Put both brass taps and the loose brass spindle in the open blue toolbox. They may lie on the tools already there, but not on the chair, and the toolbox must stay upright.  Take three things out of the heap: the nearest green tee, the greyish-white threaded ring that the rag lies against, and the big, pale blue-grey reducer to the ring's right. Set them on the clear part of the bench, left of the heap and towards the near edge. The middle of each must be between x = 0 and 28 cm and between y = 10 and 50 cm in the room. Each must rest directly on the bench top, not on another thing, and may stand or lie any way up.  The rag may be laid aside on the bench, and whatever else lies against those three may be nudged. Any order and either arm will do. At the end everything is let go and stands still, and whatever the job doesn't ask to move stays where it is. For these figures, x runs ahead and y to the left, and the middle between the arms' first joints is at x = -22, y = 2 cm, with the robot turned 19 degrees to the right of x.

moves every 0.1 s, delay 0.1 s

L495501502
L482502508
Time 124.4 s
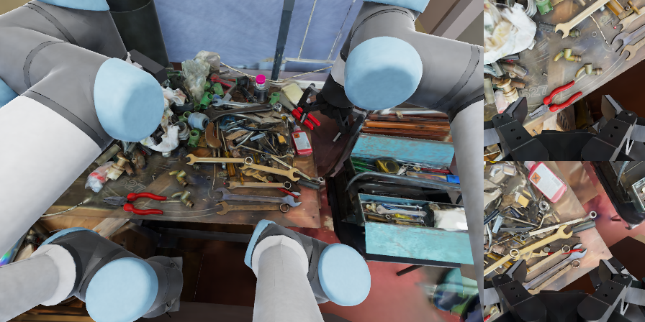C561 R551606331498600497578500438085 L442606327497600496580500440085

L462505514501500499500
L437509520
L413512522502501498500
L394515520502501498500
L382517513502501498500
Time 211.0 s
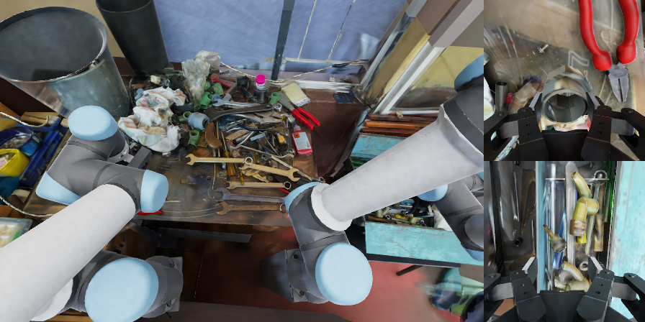C561 R656684306500600500493500400060 L410655324478597510461501408049

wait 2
L500506500
L500512500
L500518500
L500518500
L500520500
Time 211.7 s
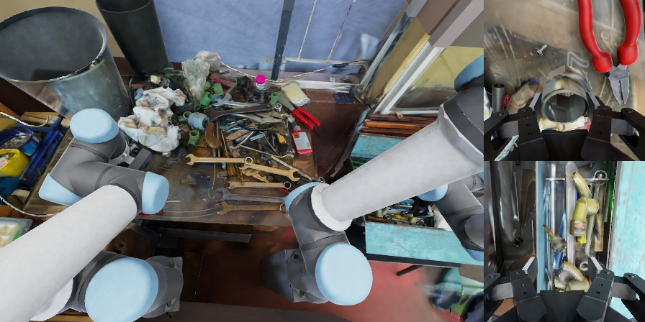C561 R656684306500600500493500400060 L409657324478597510461500408049

L500521500
L500520500
L500519500
L500517500
L500514500
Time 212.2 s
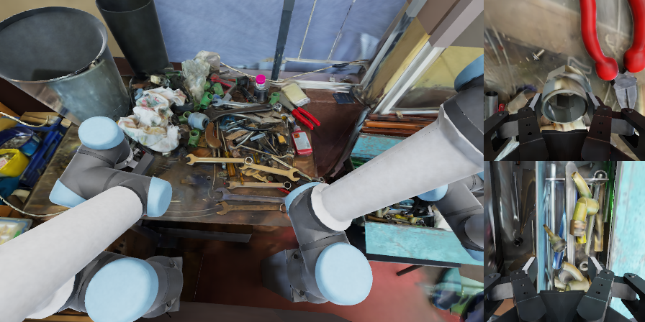C561 R656684306500600500493500400060 L409663324478597510461500408049

L500511501
L500507501
L500505501
L500503500500500500514
L500501500500500500513
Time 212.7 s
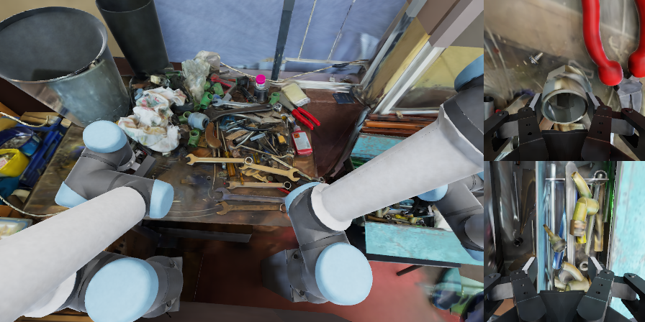C561 R656684306500600500493500400060 L409666324478597510461500408049

L500500500500500500513
L500498500500500500513
L501492500500500500513
L501486500
L501481501
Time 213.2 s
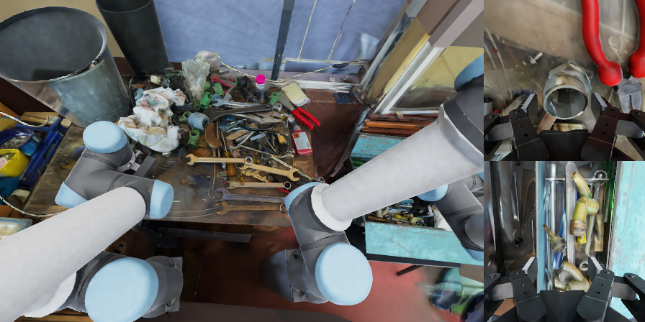C561 R656684306500600500493500400060 L409666323478597509461500408062

L501477501
L501481502
L501480502500500500516
L501479502500500500516
L501477502500500500516
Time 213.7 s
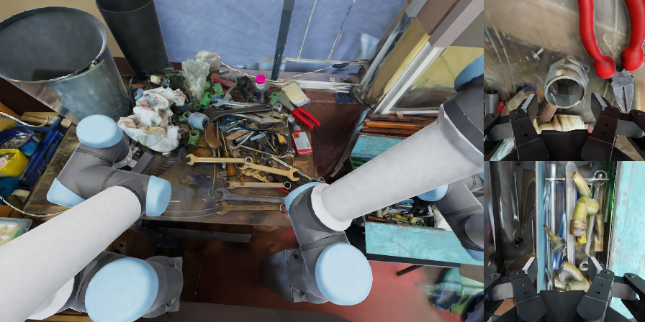C561 R656684306500600500493500400060 L409661323478597509462500408062

L501475501500500500516
L501475501500500500508
L501480501
L501486501
L501491502
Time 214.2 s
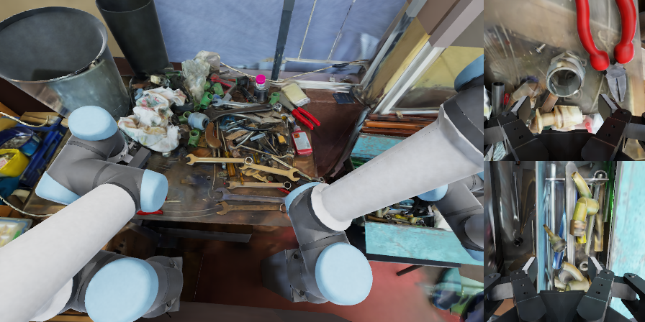C561 R656684306500600500493500400060 L409655323478597508462499408078

L501494502
L501496502
L501497502
L501498501
hold
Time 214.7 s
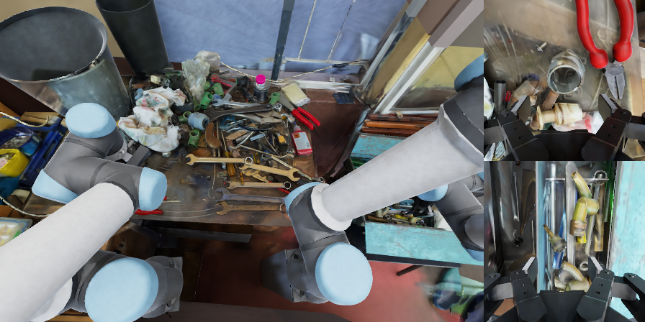C561 R656684306500600500493500400060 L409653323478597509462499408078

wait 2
L503498505
L511493520500501498500
L524486542499503496500
L541480567497504494500
L557477591496506491500
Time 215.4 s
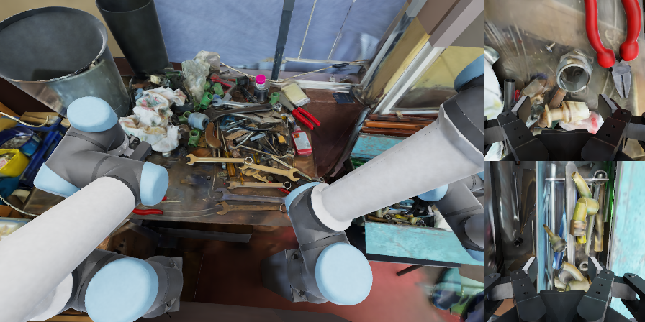C561 R656684306500600500493500400060 L412651328479597509461500408078

L572478609494507490500
L560485589495506491500
L568490596495506491500
L574496598495506490500
L581501603494506490500
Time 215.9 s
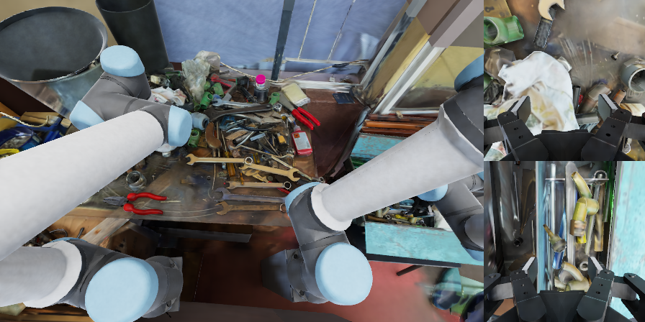C561 R656684306500600500493500400060 L430644356489599506455500410078

L565503581495505492500
L563508575495505492500
L555511563496504493500
L545511550497504495500
L532510535497503496500
